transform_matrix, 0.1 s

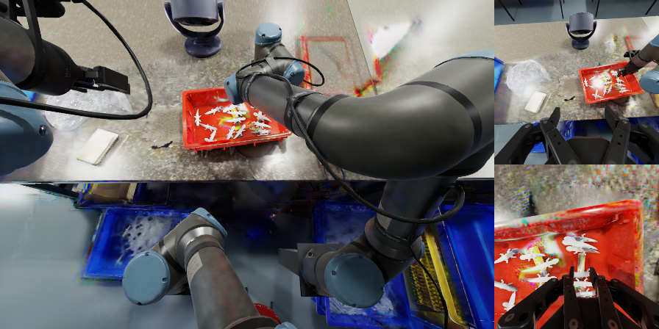R 624 -43 67, 0 1 -100, -1 -100 -1, 35. L 381 306 428, 50 -1 -86, -3 -100 -1, 88. Camera 80 6 753, 37 1 -93, 1 -100 0
right matrix: 1.000 -0.011 0.001 0.624 -0.011 -1.000 0.005 -0.043 0.001 -0.005 -1.000 0.067; gripper: 0.035
left matrix: 0.864 -0.032 0.502 0.381 -0.031 -0.999 -0.009 0.306 0.502 -0.008 -0.865 0.428; gripper: 0.088

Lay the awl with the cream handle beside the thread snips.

right matrix: 1.000 -0.011 0.001 0.626 -0.011 -1.000 0.005 -0.043 0.001 -0.005 -1.000 0.061
